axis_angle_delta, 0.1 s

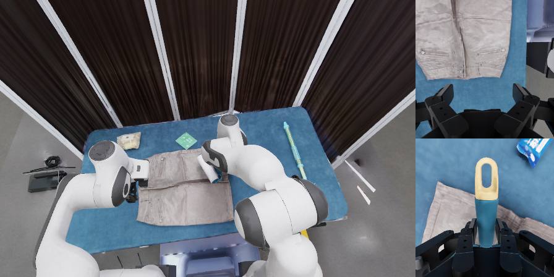R 542 -116 121, -2 2 -100, -89 -46 1, 27. L 338 252 313, 1 1 -100, -100 -2 -1, 85. Camera 45 -36 1181, 50 0 -87, -4 -100 -2

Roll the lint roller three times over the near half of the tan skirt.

right position: -3.2 1.9 0.1; rotation: -0.10 -0.12 -0.99 3.5; gripper: 0.0
